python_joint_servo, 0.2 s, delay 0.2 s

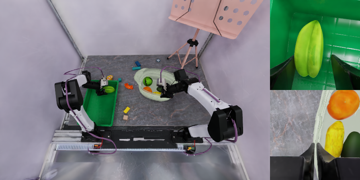R joints 14 80 56 -44 -43 -59, 254 -142 126, 8 73 -68, 99 -13 -2, 4. L joints 13 110 67 -46 49 98, 355 276 35, 18 -74 -65, -98 -13 -13, 62. Camera -111 13 855, 49 3 -87, 1 -100 -3
right.servo_j([0.246, 1.401, 0.980, -0.774, -0.749, -1.028])
right.gripper.move(0.004)
left.servo_j([0.221, 1.914, 1.164, -0.799, 0.856, 1.715])
left.gripper.move(0.062)

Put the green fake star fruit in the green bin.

right.gripper.move(0.000)
left.servo_j([0.223, 1.909, 1.158, -0.803, 0.869, 1.716])
